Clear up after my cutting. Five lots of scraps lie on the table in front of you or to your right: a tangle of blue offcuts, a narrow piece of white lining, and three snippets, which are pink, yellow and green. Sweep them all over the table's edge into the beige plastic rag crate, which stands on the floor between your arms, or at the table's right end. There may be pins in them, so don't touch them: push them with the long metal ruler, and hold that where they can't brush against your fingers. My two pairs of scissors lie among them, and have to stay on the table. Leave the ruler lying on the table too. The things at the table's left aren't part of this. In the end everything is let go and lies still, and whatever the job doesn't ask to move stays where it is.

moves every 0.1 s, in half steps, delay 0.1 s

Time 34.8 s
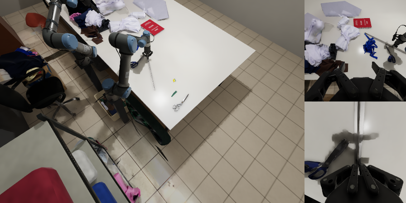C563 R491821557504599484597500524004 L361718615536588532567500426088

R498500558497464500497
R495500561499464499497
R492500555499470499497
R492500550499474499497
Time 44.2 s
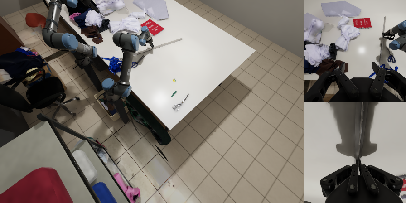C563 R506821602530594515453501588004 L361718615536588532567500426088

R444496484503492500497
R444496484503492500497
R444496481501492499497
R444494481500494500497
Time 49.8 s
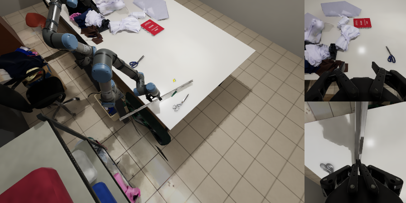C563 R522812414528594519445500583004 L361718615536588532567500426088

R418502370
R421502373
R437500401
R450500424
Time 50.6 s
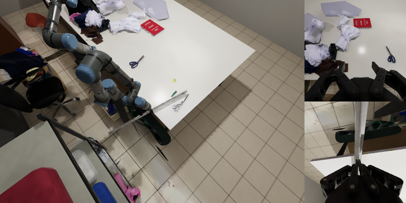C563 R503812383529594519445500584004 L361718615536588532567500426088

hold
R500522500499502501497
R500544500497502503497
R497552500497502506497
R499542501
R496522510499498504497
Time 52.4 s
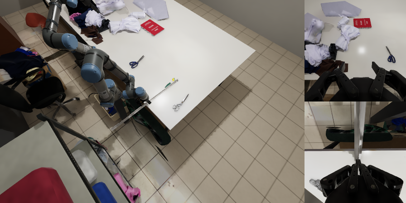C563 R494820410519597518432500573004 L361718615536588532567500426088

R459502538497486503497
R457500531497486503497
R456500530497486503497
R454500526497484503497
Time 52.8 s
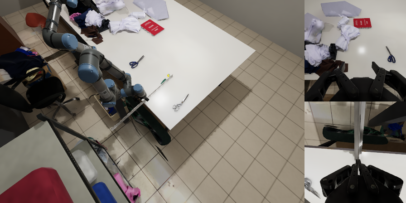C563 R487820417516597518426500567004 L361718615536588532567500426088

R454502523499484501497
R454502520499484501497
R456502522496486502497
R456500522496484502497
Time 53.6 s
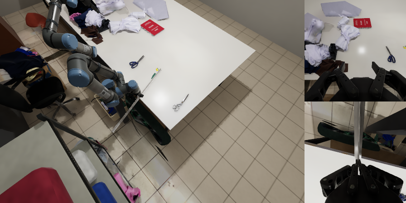C563 R471820425510598517414500551004 L361718615536588532567500426088

R459502489497482500497
R462502465497480500497
R463502449497480500497
R466500433497482503497
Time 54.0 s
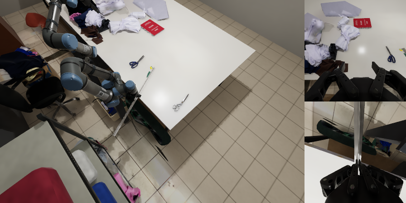C563 R463820422507598516408500540004 L361718615536588532567500426088

R470498429496482502497
R477498430496482502497
R481500438497482500497
R492500465499490501497
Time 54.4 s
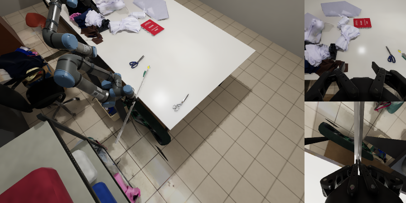C563 R458820409504599515404500529004 L361718615536588532567500426088

R495502487
hold
hold
hold
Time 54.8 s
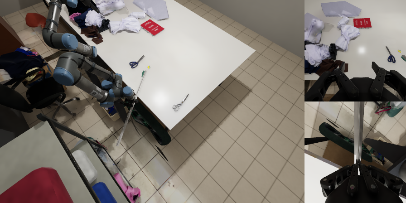C563 R457820406504599515403500526004 L361718615536588532567500426088

hold
R500500489499496501497
R501500479497492500497
R500500467497486500497
R500500465497480500497
R496498475497478500497
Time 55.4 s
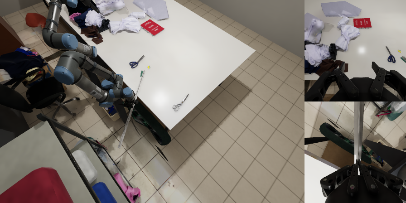C563 R457820402502599513402500520004 L361718615536588532567500426088

R492498488497476500497
R489500503497478500497
R488500510497478500497
R489500517497478500497
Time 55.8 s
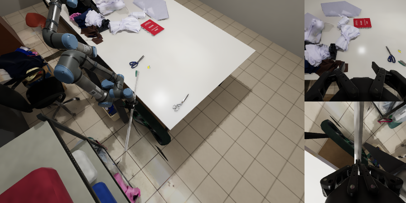C563 R455820400500599512400500506004 L361718615536588532567500426088

R491498519497478500497
R494500521497476500497
R495500523496476499497
R498500526496476499497
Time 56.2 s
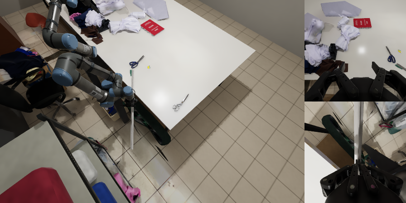C563 R454820404499600510400500491004 L361718615536588532567500426088

R500500527497476500497
R504500528499476499497
R504500528499476499497
R505500530499476499497
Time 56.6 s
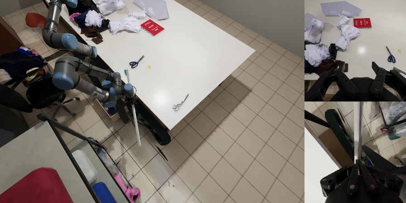C563 R454820409498600508403500476004 L361718615536588532567500426088

R505500530497476500497
R507500531497476500497
R507500531497476500497
R505500530499476499497
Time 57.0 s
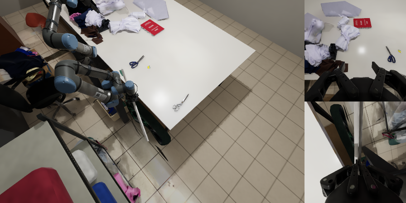C563 R455820414497600506408500462004 L361718615536588532567500426088

R505500530499476499497
R505500530499478499497
R504500531499478499497
R503500530499478499497
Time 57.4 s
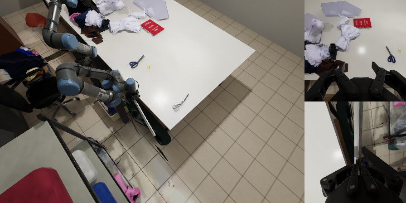C563 R456820420497600504414500449004 L361718615536588532567500426088

R500500530499478499497
R500500527499482499497
R500500527499484499497
R501500517499490499497
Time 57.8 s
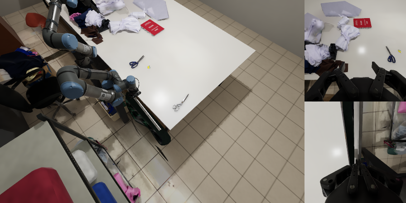C563 R457820425498600503421500438004 L361718615536588532567500426088

R499500507
hold
hold
hold
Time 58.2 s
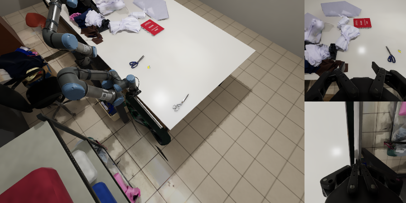C563 R456820427498600503424500435004 L361718615536588532567500426088

hold
hold
hold
R500476500
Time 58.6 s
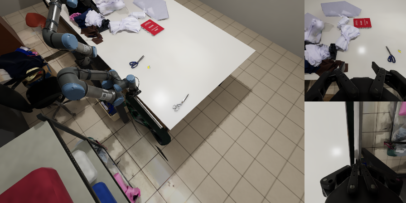C563 R456820427498600503424500435004 L361718615536588532567500426088

R500452500501500501497
R547444505501508501497
R590458509501518501497
R631480512501526501497
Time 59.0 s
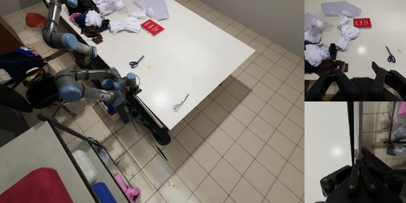C563 R461813427497600503422500438004 L361718615536588532567500426088

R641492513501528501497
R646500513500528500497
R646500513500528500497
R646500513500528500497
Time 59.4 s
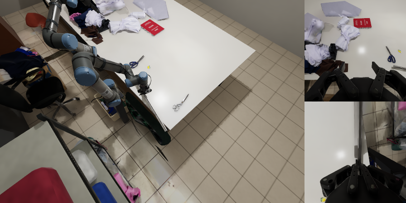C563 R486811430497600504412500452004 L361718615536588532567500426088

R648502511500528500497
R643502513500528500497
R642500511500528500497
R612500508500522500497
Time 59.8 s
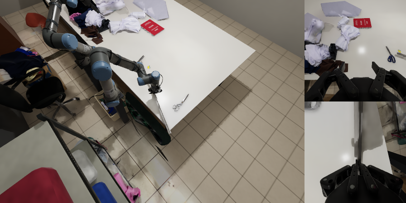C563 R513811432498600504405500469004 L361718615536588532567500426088

R584500507500516500497
R538502503500508500497
R518500501
hold
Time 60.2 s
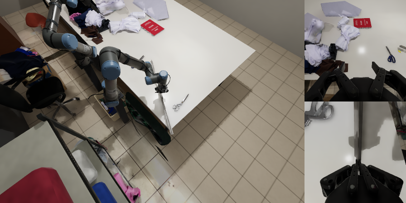C563 R526811433499600504403500478004 L361718615536588532567500426088

hold
R501522499
R501546499496500499497
R500554500
R500546500
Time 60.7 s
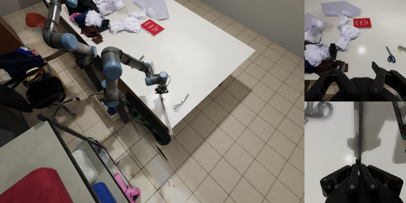C563 R527815433499600504402500478004 L361718615536588532567500426088

R491524495497500500497
R481512488497498500497
R462500476497496500497
R449498467499494499497
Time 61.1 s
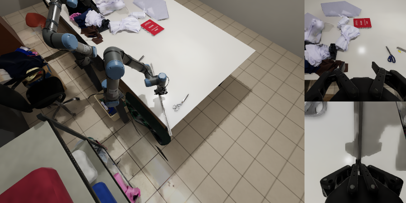C563 R525821432499600501403499478004 L361718615536588532567500426088

R436498460497494497497
R432498459497494497497
R423498456
R419498452497498500497
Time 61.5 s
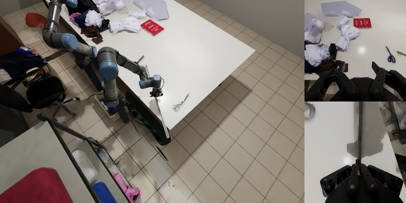C563 R512821425500600500404500474004 L361718615536588532567500426088

R407498450
R399498447496502499497
R389498446497506497497
R386498446497510497497
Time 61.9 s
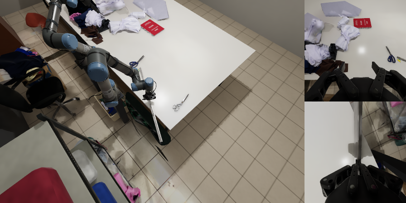C563 R495821415500600498403499474004 L361718615536588532567500426088

R383500449499512499497
R382500454497512500497
R388500470497508500497
R397498484
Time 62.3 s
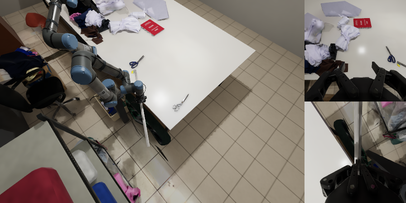C563 R476821407500600496402499480004 L361718615536588532567500426088

R421498506497496497497
R440498518497492497497
R463500534496486499497
R475500539497484500497
